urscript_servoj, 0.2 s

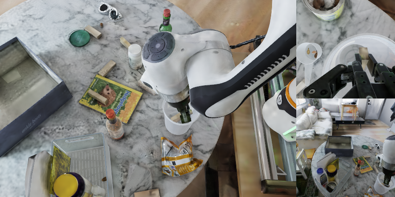R joints 9 -5 -1 -153 -1 133 -5, 337 44 103, -28 -5 -96, -22 97 1, 14. Camera 428 365 816, 3 -45 -89, -100 -7 0
servoj([0.1505, -0.0895, -0.0162, -2.6647, -0.0233, 2.3199, -0.0843])
rq_move(212)

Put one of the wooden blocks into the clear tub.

servoj([0.1512, -0.1020, -0.0142, -2.6973, -0.0388, 2.3705, -0.0776])
rq_move(254)
